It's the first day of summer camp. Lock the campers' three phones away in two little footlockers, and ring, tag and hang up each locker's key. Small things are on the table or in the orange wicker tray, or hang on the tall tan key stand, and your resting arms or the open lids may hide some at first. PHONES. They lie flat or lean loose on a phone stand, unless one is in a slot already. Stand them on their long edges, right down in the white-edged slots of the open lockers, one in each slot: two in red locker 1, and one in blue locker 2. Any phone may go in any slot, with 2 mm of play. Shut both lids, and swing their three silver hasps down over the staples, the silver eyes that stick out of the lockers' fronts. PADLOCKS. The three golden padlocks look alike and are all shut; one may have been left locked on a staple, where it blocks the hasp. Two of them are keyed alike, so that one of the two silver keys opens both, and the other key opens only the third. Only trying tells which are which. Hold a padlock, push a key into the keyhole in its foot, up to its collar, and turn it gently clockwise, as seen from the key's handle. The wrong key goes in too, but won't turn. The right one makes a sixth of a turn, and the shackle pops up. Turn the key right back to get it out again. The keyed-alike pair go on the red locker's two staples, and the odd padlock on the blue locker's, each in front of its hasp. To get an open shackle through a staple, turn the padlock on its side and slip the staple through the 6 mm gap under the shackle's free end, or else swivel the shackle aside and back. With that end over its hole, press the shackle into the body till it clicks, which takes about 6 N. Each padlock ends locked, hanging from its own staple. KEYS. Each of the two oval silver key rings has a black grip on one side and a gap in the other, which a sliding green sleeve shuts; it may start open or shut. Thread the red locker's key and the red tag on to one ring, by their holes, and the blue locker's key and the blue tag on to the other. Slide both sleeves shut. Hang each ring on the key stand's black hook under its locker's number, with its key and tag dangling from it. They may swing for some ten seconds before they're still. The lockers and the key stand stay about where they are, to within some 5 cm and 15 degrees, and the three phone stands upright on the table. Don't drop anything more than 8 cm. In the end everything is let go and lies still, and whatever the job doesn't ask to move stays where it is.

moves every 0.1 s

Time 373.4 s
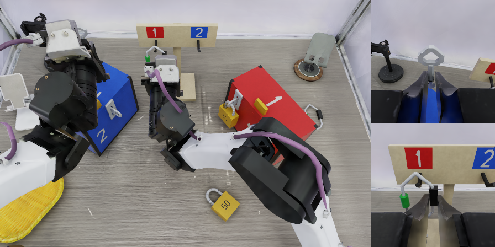C561 R489625366500474597600499500010 L449605359485487598599491514010

R499501508
R499501508
R500501509
R501502510
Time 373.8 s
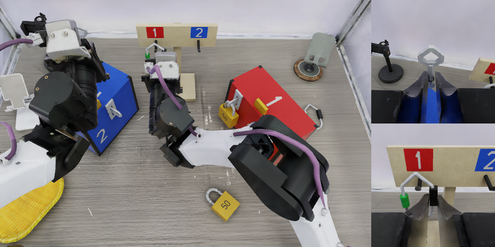C561 R489625368500474597600499500010 L449605359485487598599491514010

R501501508
R500500505
R499500502
hold
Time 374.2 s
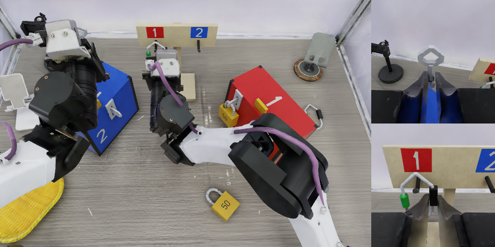C561 R489625369500475597600499500010 L449605359485487598599491514010

hold
R499504501
R500507501
R500509501
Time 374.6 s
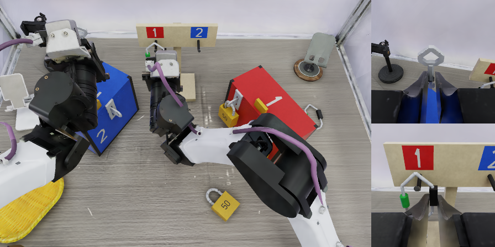C561 R489626370499475597600499501010 L449605359485487598599491514010

R501509500
R502507500
R502506500502500502491
R502503499503500503491
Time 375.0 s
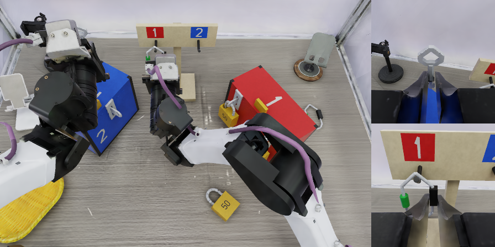C561 R488630370499476597600498501010 L449605359485487598599491514010

R502502499502500502491
R502502499
R501501499
R501501499
R501501499
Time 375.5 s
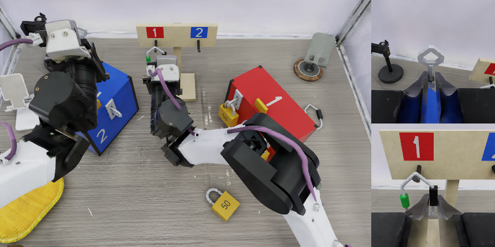C561 R489630370499475597600499501010 L449605359485487598599491514010

R501501499
hold
hold
hold
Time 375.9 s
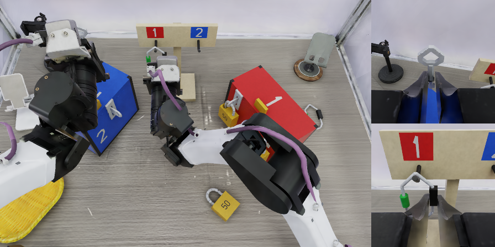C561 R489630370499474597600500501010 L449605359485487598599491514010

hold
hold
R501501499
R501502499
R501502499
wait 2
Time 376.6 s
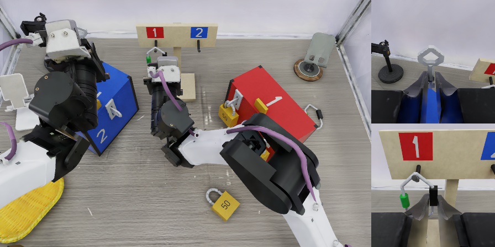C561 R489630370499474596600500501010 L449605359485487598599491514010

hold
R500501500500500500515
R500501500500500500515
R500501500500500500513
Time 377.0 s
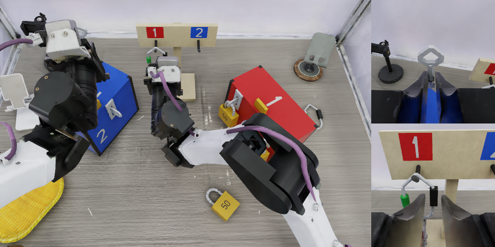C561 R489630370499474596600501501022 L449605359485487598599491514010

hold
hold
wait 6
R500502496
R500503492
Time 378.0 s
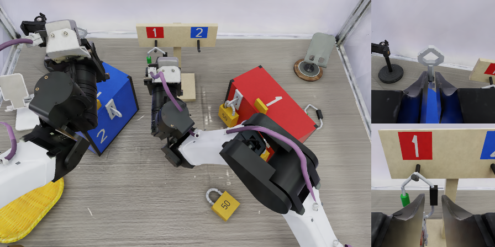C561 R489631369499474596600500501023 L449605359485487598599491514010

R500505483
R500505475
R501504468498500500540
R501501463497500500540
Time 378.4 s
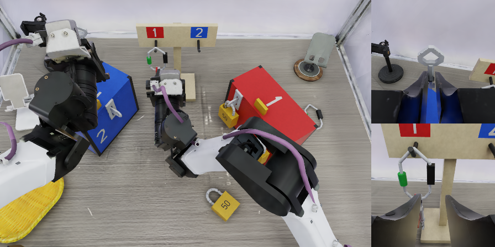C561 R490636365497476597600498502034 L449605359485487598599491514010

R505496463493499498540
R511485466490499498516
R515478469487498498512
R515481471483497498500
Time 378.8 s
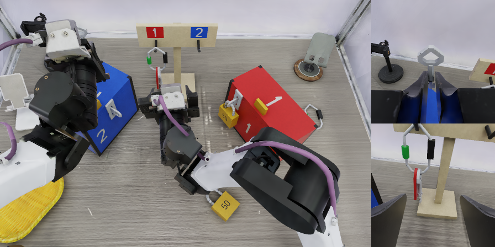C561 R493639354491488599599491507077 L449605359485487598599491514010

R514494471480496495500
R512507471477495492500
R512514470476494490500
R512517468475493489500
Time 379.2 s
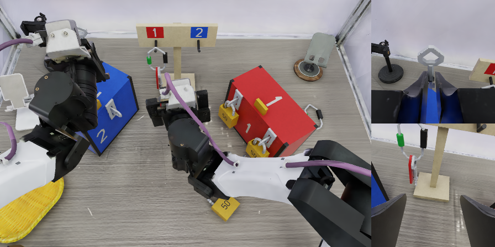C561 R497638347487507599598487514077 L449605359485487598599491514010

R513516466475493488500
R514516464474493488500
R516516463474493488500
R517515461473493488500
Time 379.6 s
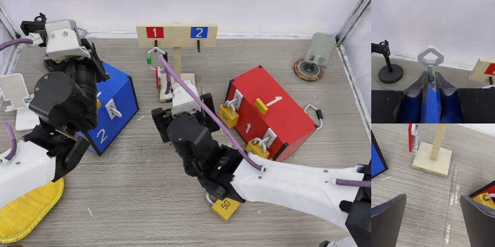C561 R502644338482533593595481525077 L449605359485487598599491514010

R517511462474493488500
R516505463475493489500
R517502464475493490500
R519501464475493490500
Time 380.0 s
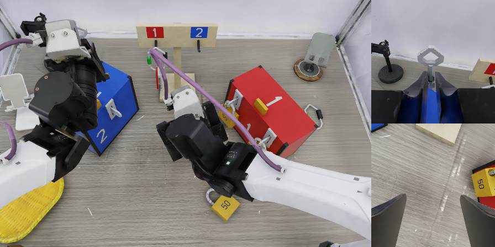C561 R505649329481554582591478536077 L449605359485487598599491514010

R520501464476493490500
R521500464476494490500
R523499464476494490500
R523498465476494490500
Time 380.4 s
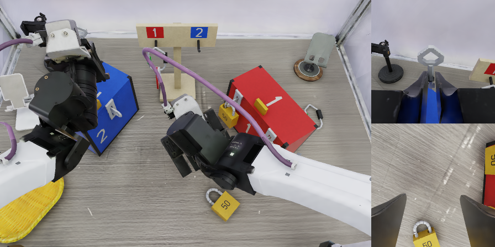C561 R510653317482577561584479550077 L449605359485487598599491514010

R523497465477494489500
R523498464477494489500
R523499464476493488500
R524502464476493487500
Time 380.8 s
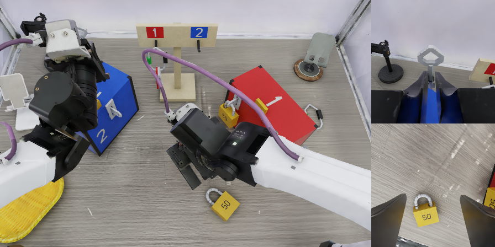C561 R514654309485588544580485558077 L449605359485487598599491514010

R525504464475492486500
R526506463475491486500
R526505463475490486500
R526503464475490486500
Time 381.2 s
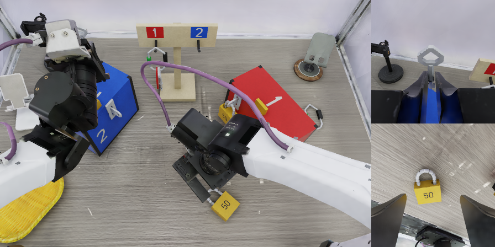C561 R520657299493598521575491566077 L449605359485487598599491514010

R524503467477491487500
R521503471480492489500
R518501478485493491500
R515502484489494494500
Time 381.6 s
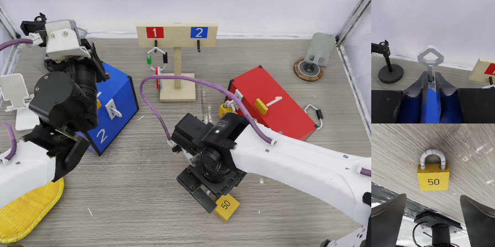C561 R524661291501600500570499572077 L449605359485487598599491514010

R513503489493496495500
R512504492495497495500
R513506492495497495500
R512507493496497495500
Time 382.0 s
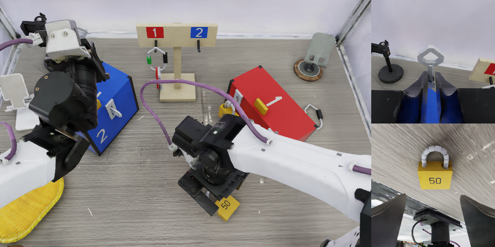C561 R525663290503600497569500573077 L449605359485487598599491514010

R510507495497497496500
R509507497498498497500
R508507498499498497500
R508504498499498497500
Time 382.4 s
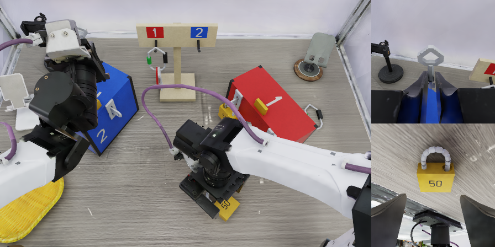C561 R526666289504600495568501573077 L449605359485487598599491514010

R507501499499498497500
R507499499499498497500
R507498499499498497500
R507498498499498497500
R507498498499498497500
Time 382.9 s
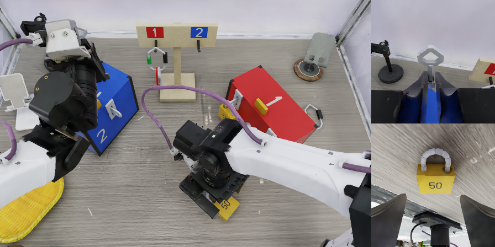C561 R526666289504600495568501573077 L449605359485487598599491514010

R507498498499498497500
R507498498499499497500
R506498498
R505498498
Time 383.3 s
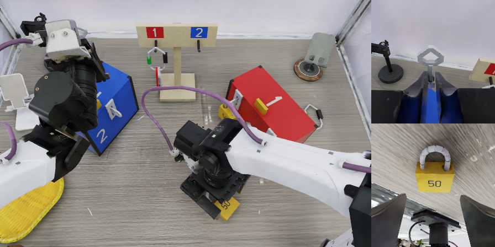C561 R527666289505600494567501574077 L449605359485487598599491514010

R503498499
hold
hold
hold
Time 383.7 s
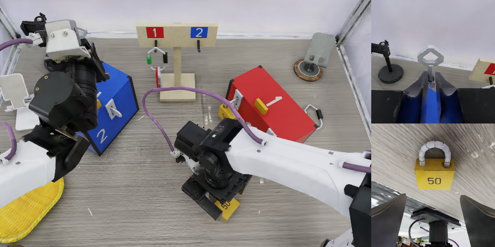C561 R528666288506600493567501574077 L449605359485487598599491514010

R499499502
R499500502
R499500502
R499499502
R498499501
R498499501
R498500501
R498499501
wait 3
R499505500
R499510500
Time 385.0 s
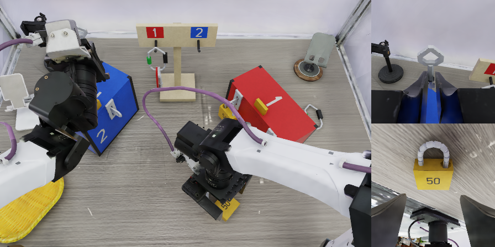C561 R528666288506600494567500574077 L449605359485487598599491514010

R500515499
R501520498
R504523496
R504522495
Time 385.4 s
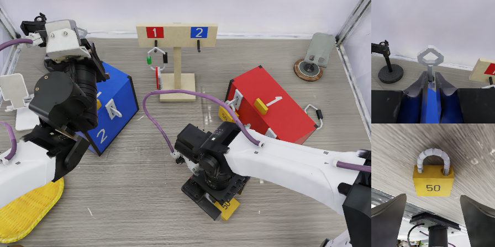C561 R527669289506600494567500574077 L449605359485487598599491514010

R503519496
R502517497
R503517497500501500500
R503517496
